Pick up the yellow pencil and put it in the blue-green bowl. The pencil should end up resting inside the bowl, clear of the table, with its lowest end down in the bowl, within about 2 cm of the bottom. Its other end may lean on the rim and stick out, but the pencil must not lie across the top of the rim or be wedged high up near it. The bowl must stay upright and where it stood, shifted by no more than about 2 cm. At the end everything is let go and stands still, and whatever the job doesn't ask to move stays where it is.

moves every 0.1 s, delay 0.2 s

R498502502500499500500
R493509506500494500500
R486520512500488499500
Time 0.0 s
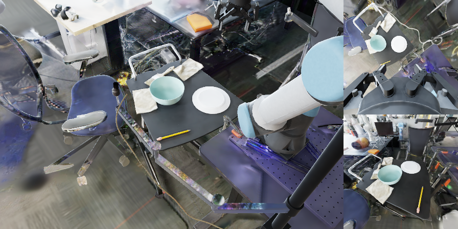C549 R552644479498600504600502495085

R478533516499481499500
R470545518499475499500
R463556517499470499500
R457566513499466499500
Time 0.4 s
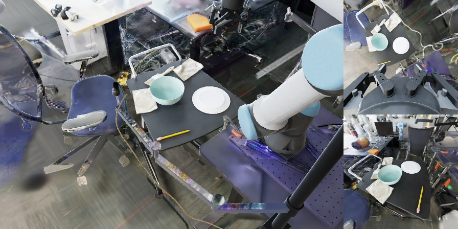C549 R544654485498600504599501516085

R453575507499462498500
R452582498499459498500
R452586487499457498500
R455588477499457499500
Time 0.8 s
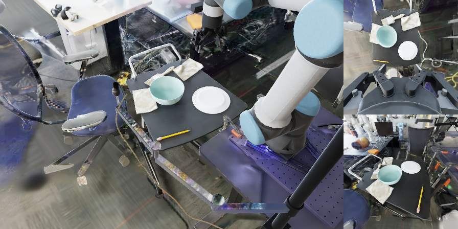C549 R527679489498600503580500559085

R459589467499457498500
R466587459499457498500
R474583452499458498500
R482576448499460499500
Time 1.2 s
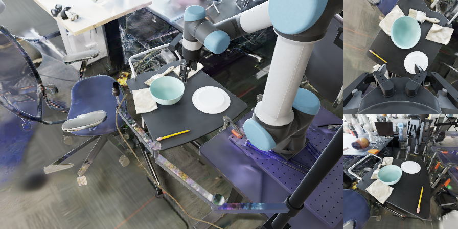C549 R513707481498600502544499590085

R488568447499463499500
R494559449499466499500
R499549454499471499500
R503539461499476499500
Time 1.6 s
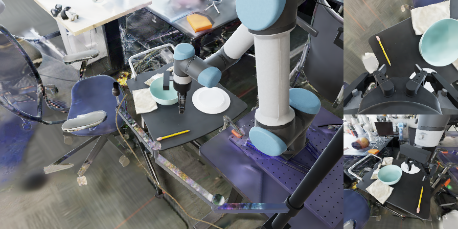C549 R506736462499600501490499599085

R504528470499483499500
R504517481499489499500
R503508490500496499500
R503503496
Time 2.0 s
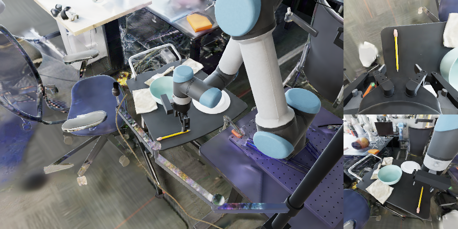C549 R506747451499600500466500594085

R503502497
R503502497
R502501497
R502501498
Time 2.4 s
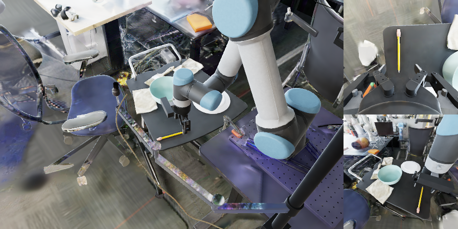C549 R506748450500600501465499594085

R501501499
hold
hold
hold
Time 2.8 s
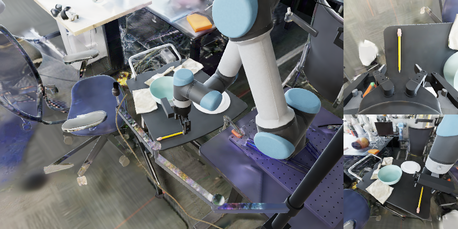C549 R506748450500600500465500594085

hold
R492508497
R476523490
R469530486
R480520490
R494506497
hold
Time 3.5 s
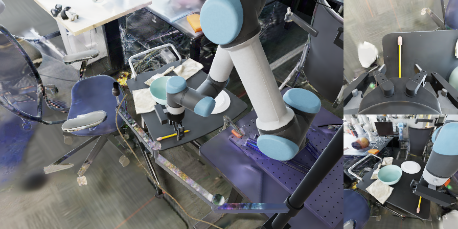C549 R498756446500600500465500594085

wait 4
R507490505
R524474511
R531469512
R521480507
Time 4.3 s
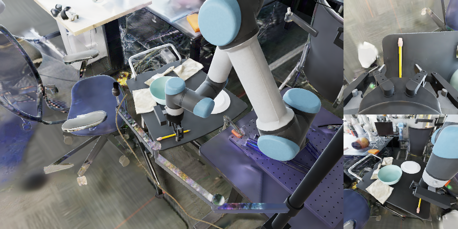C549 R502753447500600500465500594085

R507494502
hold
hold
hold
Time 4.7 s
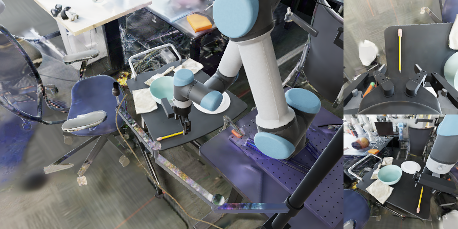C549 R507748449500600500465500594085

hold
R491508497
R475524491
R469532488
R480522491
R494507497
hold
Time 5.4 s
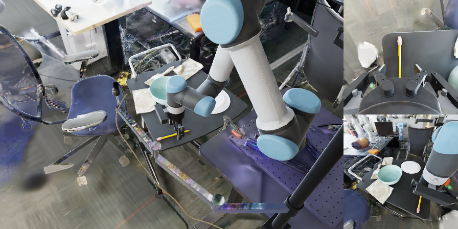C549 R498756446500600500465500594085

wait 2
R508492503
R524476509
R531469511
R521479507
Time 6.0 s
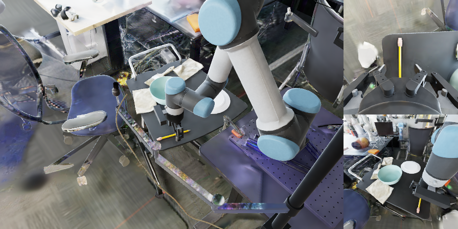C549 R502753447500600500465500594085

R507494502
hold
hold
hold
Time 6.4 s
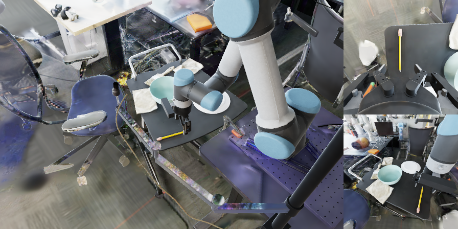C549 R507748449500600500465500594085

R491509498
R475524492
R468531488
R480521491
R494507496
hold
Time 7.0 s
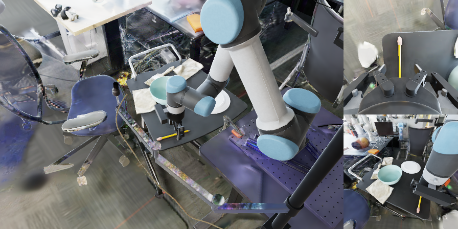C549 R499755447500600500465500594085

hold
hold
R499500500500500500466
R499500500500500500466
R500500500500500500460
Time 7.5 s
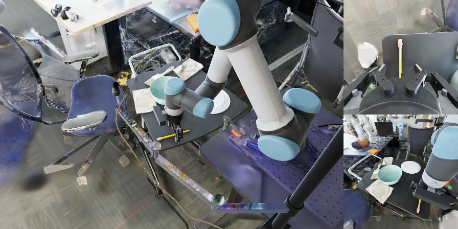C549 R498756446500600500465500594084

R500501500500500500466
R500500500500500500465
R500500500500500500473
R500500500500500500478
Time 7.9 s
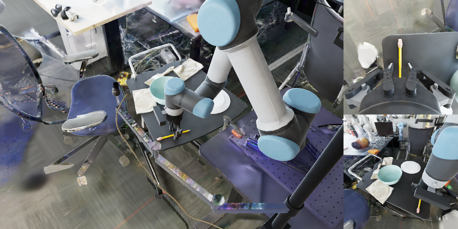C549 R498756446500600500465500594034

R500500500500500500494
R500500500500500500492
hold
R500500500500500500494
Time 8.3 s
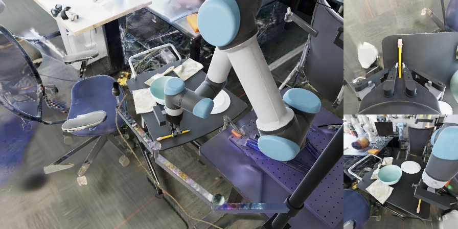C549 R498756446500600500465500594012

hold
R500500500500500500494
hold
R500499500500500500493
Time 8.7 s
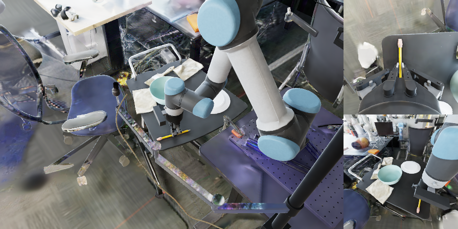C549 R498756446500600500465500594007

R500498500500500500493
R500492500
R500487500
R500483500
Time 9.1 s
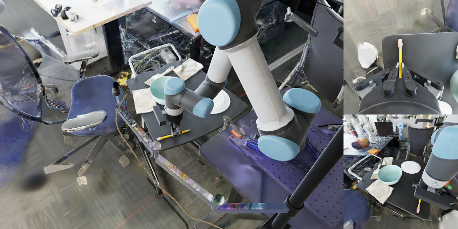C549 R498755446500600500465500594007

R500483500
R500483500
R500483500
R500483500
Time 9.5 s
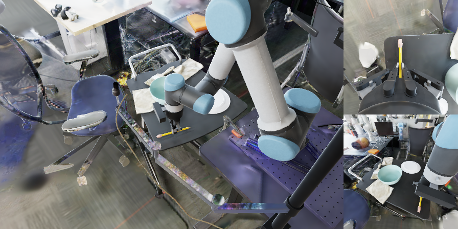C549 R498749446500600500465500594007

R500485500
R500491500
R501496500
hold
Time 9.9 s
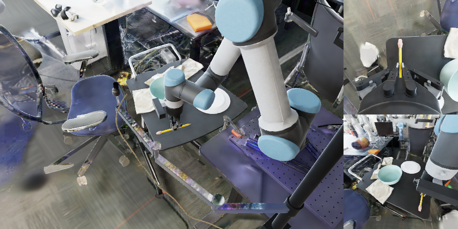C549 R498744446500600500465500594007

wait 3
R496496513
R487488548
R480476594
R483463631
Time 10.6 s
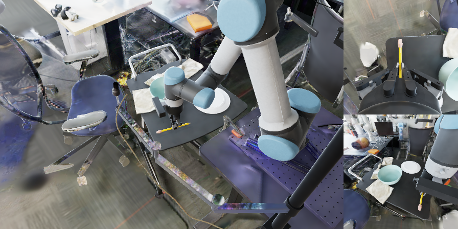C549 R498743449500600500465500594007

R496454642
R510454627
R514466587
R508483540
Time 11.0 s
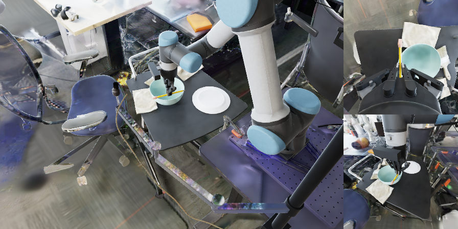C549 R494728499500600500465500594007

R502495510
hold
hold
hold
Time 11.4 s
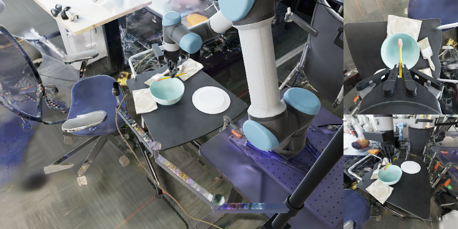C549 R496724509500600500465500594007

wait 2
R500505501500501497493
R502519501502501489493
R504537501505502478493
R504548500508501471493
R503548500511500470493
R500540499511498474493
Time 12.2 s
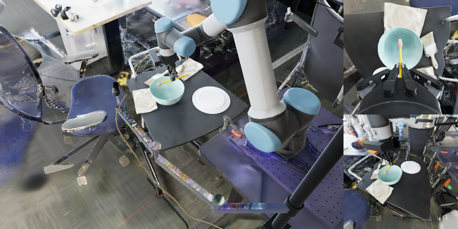C549 R498734510522597505467502595007

R499527499509498482493
R499514499504499491493
R500505499
R500503498
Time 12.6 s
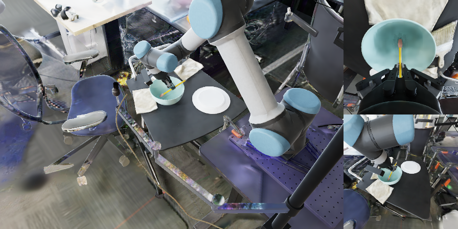C549 R498744510545587517466500594007

R500503499
R500502499
R500502499
R500502499
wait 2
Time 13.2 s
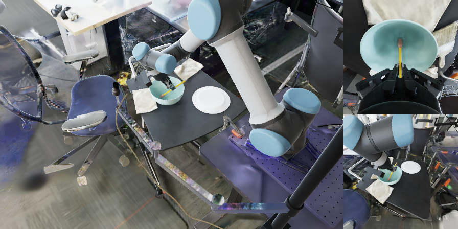C549 R498745510546587516466500594007

hold
R500500500500499500527
R500500500500500500527
R500499500500500500532
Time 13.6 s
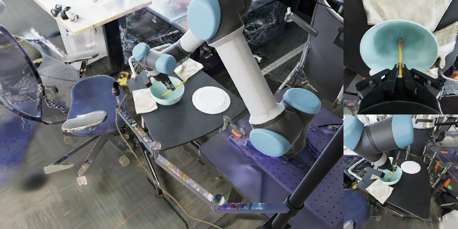C549 R497745510546587516466500594007

R500498500500500500520
R500492500500499500520
R500486500500500500512
R500482500500500500529
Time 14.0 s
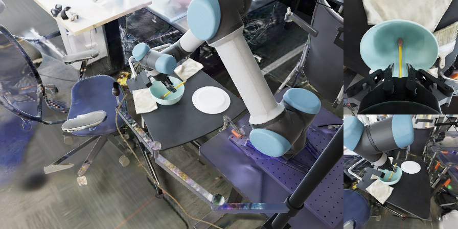C549 R498745510546587517466500594039

R500482500500500500517
R500481500500500501517
R500480500500500501507
R500480500500500501518
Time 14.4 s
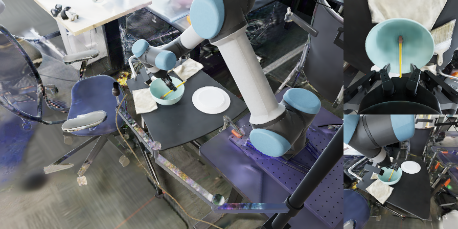C549 R498740509546587516466501594064

R500481501500500500517
R500481501501500500516
R500481501
R500480501
